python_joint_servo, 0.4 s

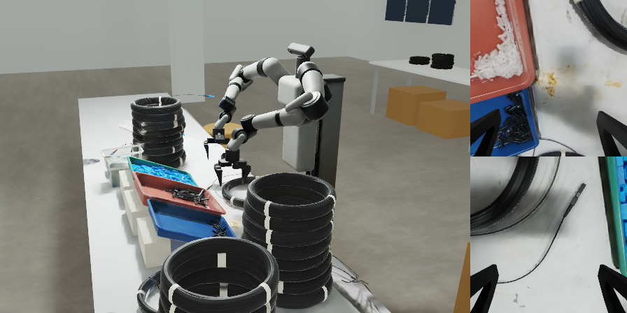R joints -44 72 -65 -137 18 55 -32, 328 -151 134, 11 21 -97, 97 -24 5, 89. L joints -58 59 -77 -125 -19 56 -66, 380 190 149, 8 15 -99, -99 9 -6, 89. Camera 918 1699 844, -32 -88 -34, -94 34 0
right.servo_j([-0.761, 1.248, -1.134, -2.397, 0.317, 0.968, -0.556])
right.gripper.move(0.089)
left.servo_j([-1.015, 1.026, -1.341, -2.182, -0.338, 0.977, -1.150])
left.gripper.move(0.089)

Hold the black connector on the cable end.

right.servo_j([-0.616, 1.206, -1.039, -2.311, 0.542, 0.856, -0.271])
left.servo_j([-1.041, 0.855, -1.366, -1.955, -0.477, 0.906, -1.208])
